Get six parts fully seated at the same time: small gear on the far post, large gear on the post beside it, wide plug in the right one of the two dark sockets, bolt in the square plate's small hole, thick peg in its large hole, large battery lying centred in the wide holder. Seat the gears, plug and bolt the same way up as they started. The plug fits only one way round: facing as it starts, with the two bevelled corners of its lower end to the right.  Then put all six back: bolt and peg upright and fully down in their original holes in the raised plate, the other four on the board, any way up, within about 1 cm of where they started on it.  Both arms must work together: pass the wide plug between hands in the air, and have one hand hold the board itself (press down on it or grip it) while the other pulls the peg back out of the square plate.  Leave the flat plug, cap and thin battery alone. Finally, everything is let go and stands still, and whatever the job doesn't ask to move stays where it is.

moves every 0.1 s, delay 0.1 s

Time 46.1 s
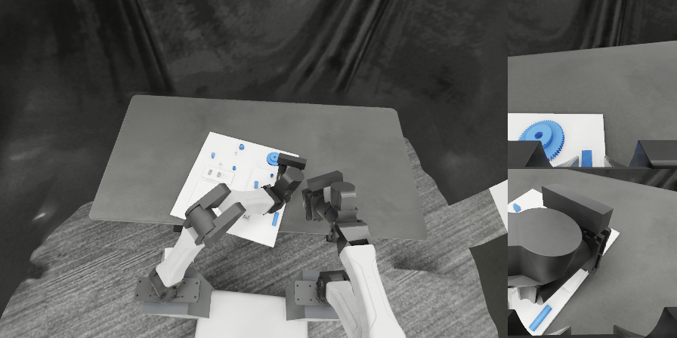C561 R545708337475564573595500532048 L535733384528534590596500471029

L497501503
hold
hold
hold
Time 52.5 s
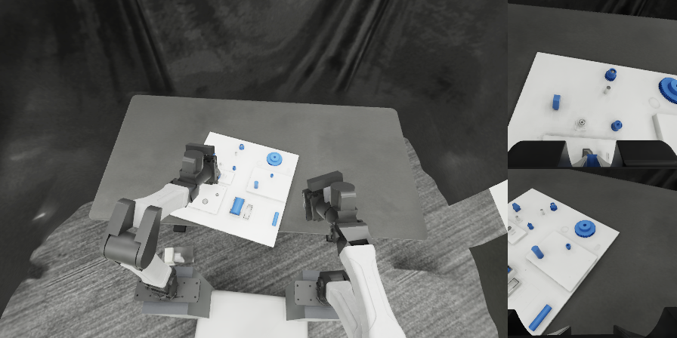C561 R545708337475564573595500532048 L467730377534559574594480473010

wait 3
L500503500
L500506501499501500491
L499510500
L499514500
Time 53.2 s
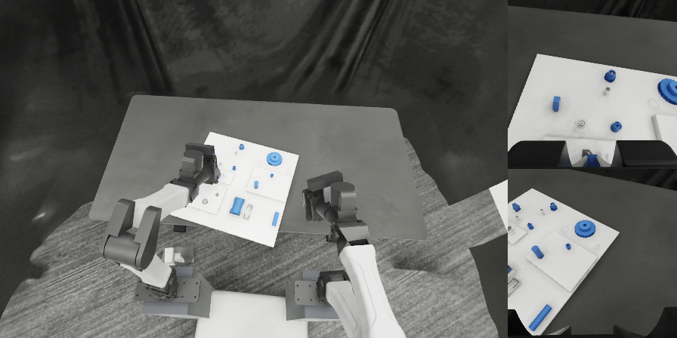C561 R545708337475564573595500532048 L467729377535558574594479472010

L498515500
L498517501497500501491
L497516502497500501491
L497515503497500501491
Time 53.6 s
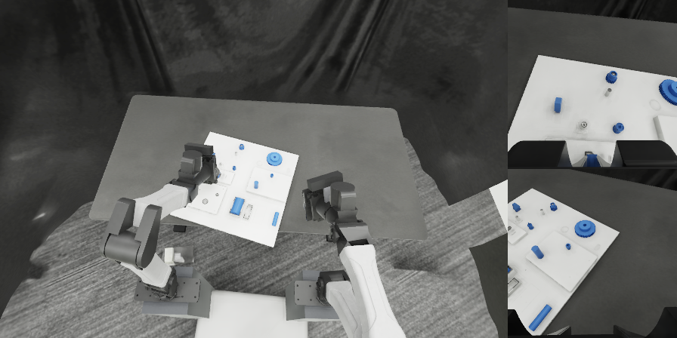C561 R545708337475564573595500532048 L466730378535557574594479472010

L498512504
L499510505
L500509506
L501509507
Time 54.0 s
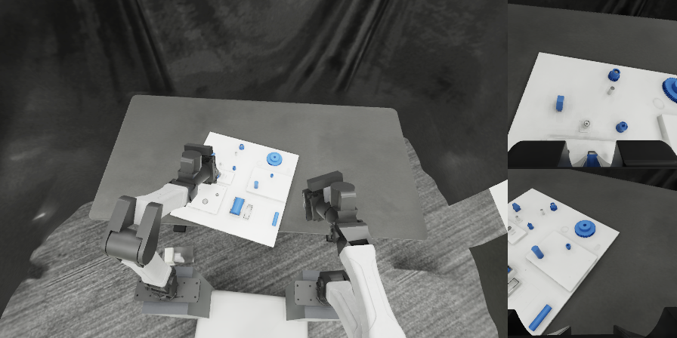C561 R545708337475564573595500532048 L465731378535558574594479472010

L502509508
L502508507498500501491
L502507505501500502491
L502507503504500503491
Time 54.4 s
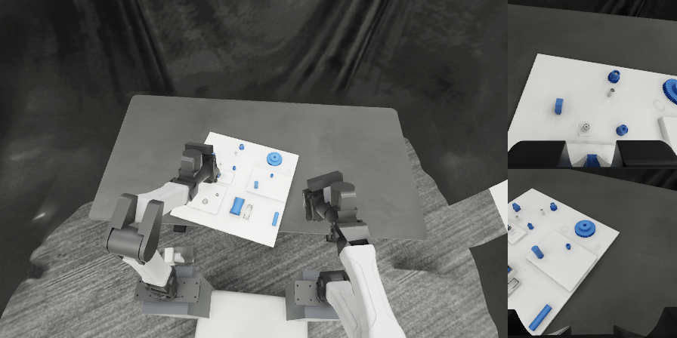C561 R545708337475564573595500532048 L466732379536557574593479471010

L501507503507500504491
L500509500508499504491
L500509499509499505491
L500506500511498505491
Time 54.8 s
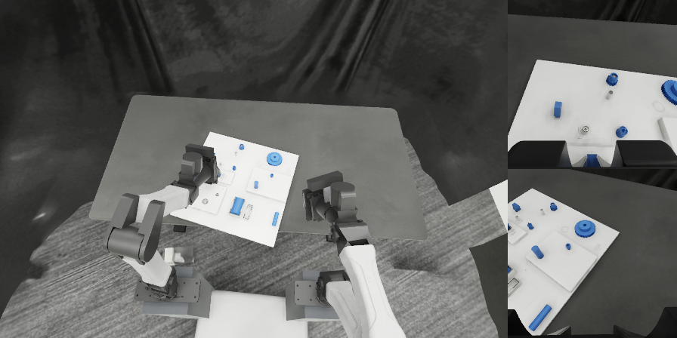C561 R545708337475564573595500532048 L466732380536552577593482469010

L499506499510498505491
L499507498510498505491
L499507498510498505491
L500507498510498506491
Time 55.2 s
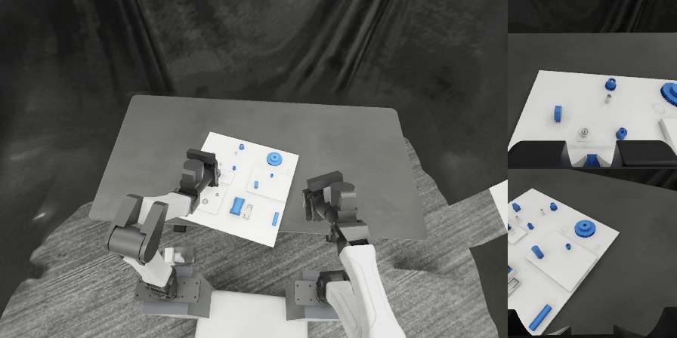C561 R545708337475564573595500532048 L466731379534544583594489467010

L500507499509498505491
L500508500509498505491
L501508501507498504491
L502509501504498504491
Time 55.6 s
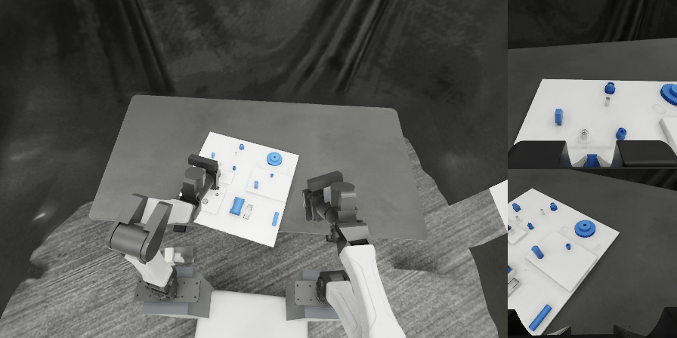C561 R545708337475564573595500532048 L467731379532535588594496467010

L502509501501499503491
L501510500
L500510500
L500511499
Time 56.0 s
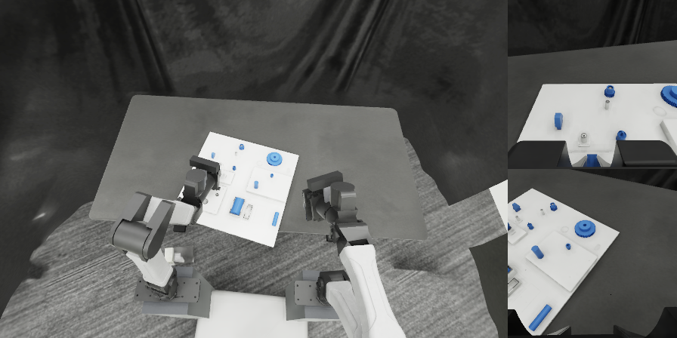C561 R545708337475564573595500532048 L467731379532533589594499467010

L500511498
L500512498
L500510498
L500509498
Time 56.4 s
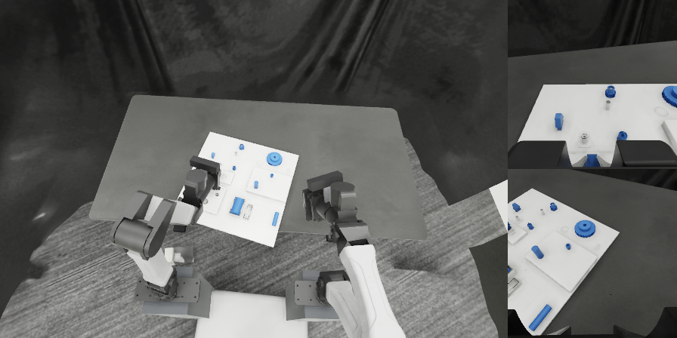C561 R545708337475564573595500532048 L467731380531532590595499467010

L500509497497499501491
L500509496497500501491
L499509496497500501491
L499509496497500501491
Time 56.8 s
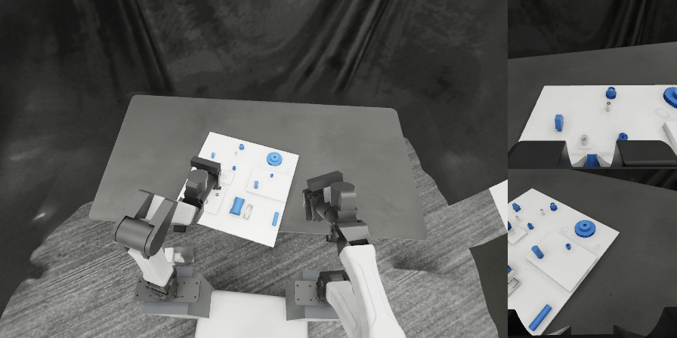C561 R545708337475564573595500532048 L467731380530531590595500468010

L499509496497500501491
L499509496496500501491
L499509496496500501491
L499508496496500501491
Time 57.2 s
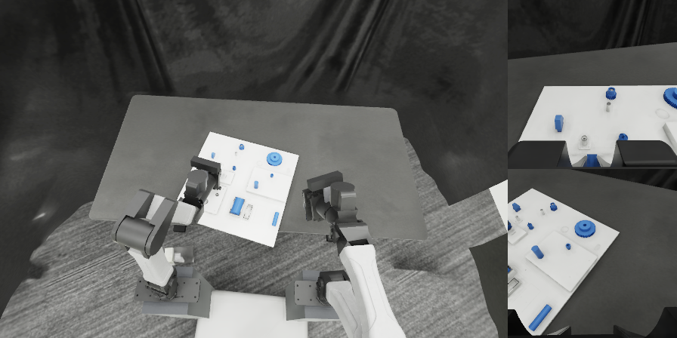C561 R545708337475564573595500532048 L467731380530531590595500468010

L500500498497500501491
L501492500499501500491
L501481500
L500470500
L500464499
L501457503505500498491
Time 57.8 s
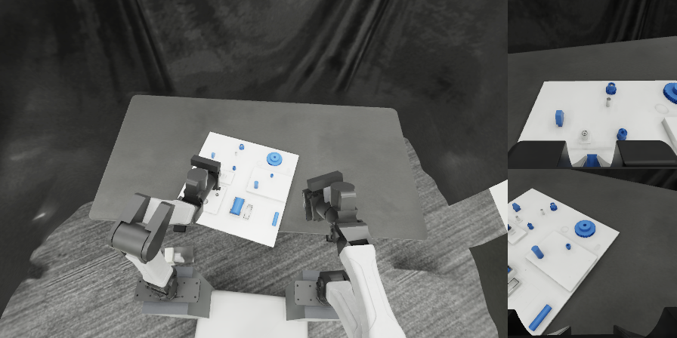C561 R545708337475564573595500532048 L467731378530537588595500468010

L503458508508500497491
L504458512511500496491
L506459515512501495491
L507458517513501495491
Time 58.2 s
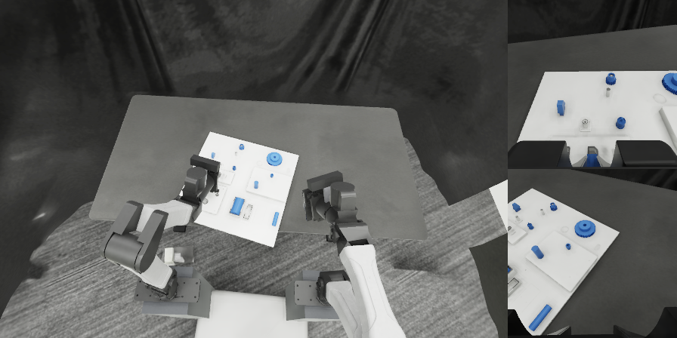C561 R545708337475564573595500532048 L466731375529543586595500468010

L507458517514501495491
L506458517514500495491
L506460516513500495491
L505467513511500496491
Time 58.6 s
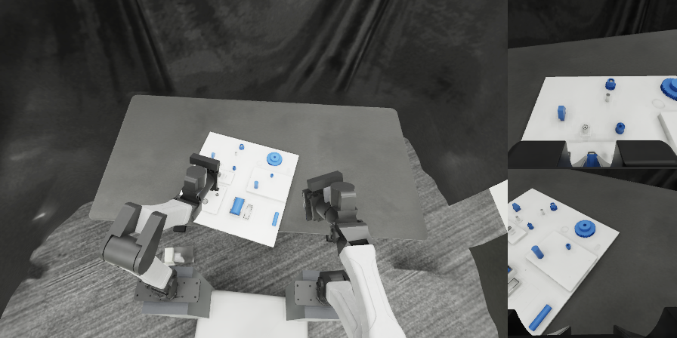C561 R545708337475564573595500532048 L466727377529540587595500468010

L503479509508500497491
L501491504504500498491
hold
L500503499
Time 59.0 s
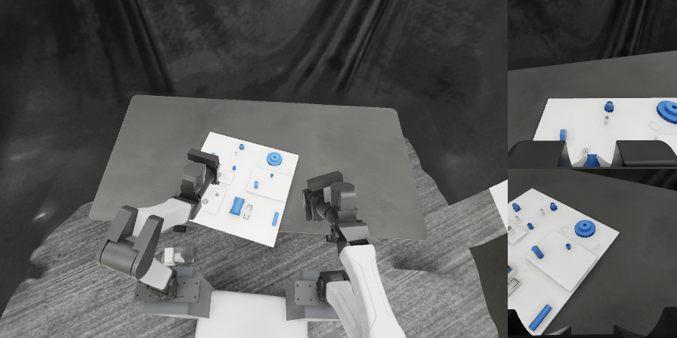C561 R545708337475564573595500532048 L467720380530531590595500468010

L499504499
L499505498
L499505498
L499505498
L499505498
L500505498
L500505498
L500505498
L499505498
L499504499
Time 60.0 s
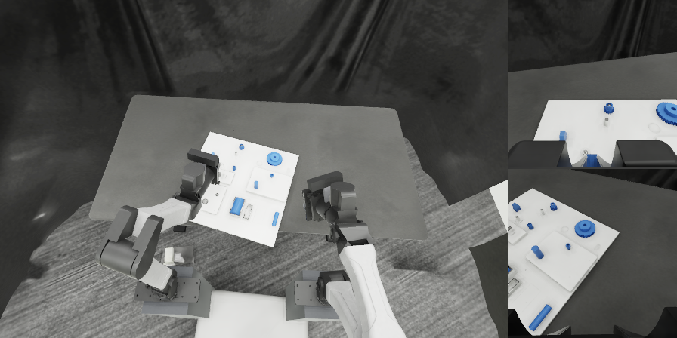C561 R545708337475564573595500532048 L467719380531530590595500468010

L500504499
L500503499
L500503500
L499502500
hold
